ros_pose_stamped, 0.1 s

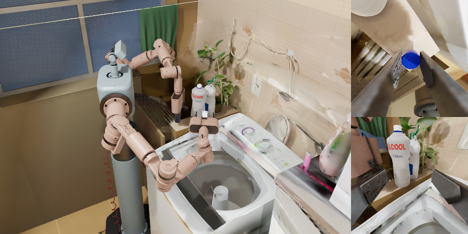R 474 -166 644, 25 95 -18, 97 -25 0, 82. L 346 -20 526, 0 -1 -100, -37 -93 1, 30. Camera 115 -1554 1603, 11 82 -56, 99 -14 0
right_pose: {position: {x: 0.4742, y: -0.1657, z: 0.6440}, orientation: {x: -0.607, y: -0.469, z: -0.507, w: 0.394}}
right_gripper: {position: 0.0820}
left_pose: {position: {x: 0.3464, y: -0.0202, z: 0.5265}, orientation: {x: 0.982, y: -0.191, z: 0.001, w: 0.005}}
left_gripper: {position: 0.0297}

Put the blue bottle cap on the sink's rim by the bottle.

right_pose: {position: {x: 0.4739, y: -0.1655, z: 0.6442}, orientation: {x: -0.609, y: -0.468, z: -0.506, w: 0.392}}
left_pose: {position: {x: 0.3463, y: -0.0201, z: 0.5154}, orientation: {x: 0.982, y: -0.190, z: 0.001, w: 0.005}}
left_gripper: {position: 0.0000}
